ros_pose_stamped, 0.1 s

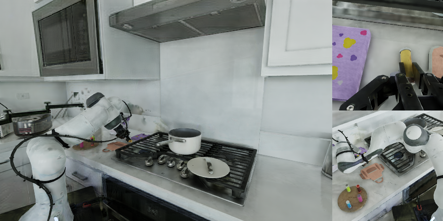R 407 -499 23, -63 -41 -66, -54 84 0, 14. Camera -811 -56 465, 82 -54 -17, -55 -84 -1
pose: {position: {x: 0.4066, y: -0.4989, z: 0.0231}, orientation: {x: 0.256, y: -0.873, z: 0.119, w: 0.398}}
gripper: {position: 0.0145}

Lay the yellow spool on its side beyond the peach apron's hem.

pose: {position: {x: 0.4081, y: -0.4988, z: 0.0181}, orientation: {x: 0.256, y: -0.872, z: 0.116, w: 0.400}}
gripper: {position: 0.0003}
